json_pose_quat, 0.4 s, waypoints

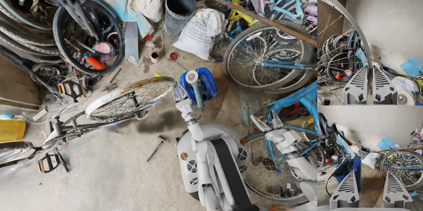R 338 -270 629, 93 -2 -37, -1 -100 3, 119. L 645 225 665, 99 16 4, 15 -97 17, 17. Camera 398 392 1416, 18 -5 -98, -23 -97 0
{"right": {"position": [0.338, -0.270, 0.629], "rotation": [0.014, 0.829, 0.003, 0.560], "gripper": 0.119}, "left": {"position": [0.645, 0.225, 0.665], "rotation": [0.001, 0.682, 0.114, 0.722], "gripper": 0.017}}

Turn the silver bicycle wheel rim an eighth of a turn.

{"left": {"position": [0.638, 0.245, 0.734], "rotation": [0.093, 0.661, 0.201, 0.717], "gripper": 0.016}}
